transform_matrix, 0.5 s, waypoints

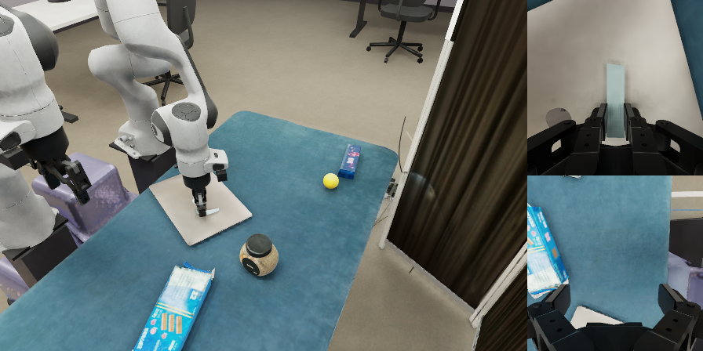R 333 -242 302, 0 1 -100, -100 0 0, 85. L 401 51 37, 0 0 -100, 70 -71 0, 17. Camera 937 -493 782, -39 66 -64, 86 51 0
right matrix: 0.002 -1.000 -0.004 0.333 -1.000 -0.002 0.008 -0.242 -0.008 0.004 -1.000 0.302; gripper: 0.085
left matrix: 0.711 0.703 0.000 0.401 0.703 -0.711 -0.004 0.051 -0.003 0.003 -1.000 0.037; gripper: 0.017

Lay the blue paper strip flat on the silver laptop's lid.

left matrix: 0.711 0.703 0.001 0.401 0.703 -0.711 -0.004 0.050 -0.002 0.004 -1.000 0.038; gripper: 0.043
